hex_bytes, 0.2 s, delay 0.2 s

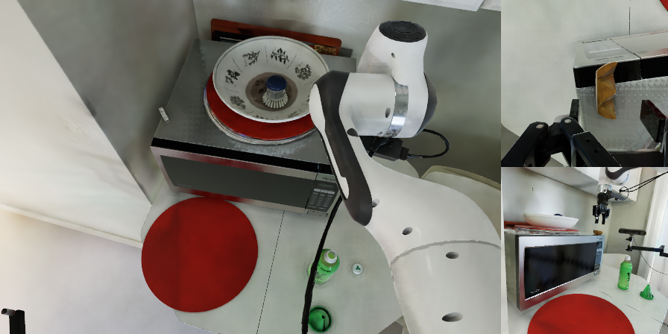R 228 661 433, 0 100 2, -95 0 33, 59. Camera 1039, 0 86 51, 100 0 0

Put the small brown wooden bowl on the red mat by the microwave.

8027FC80880080B7FF4E2
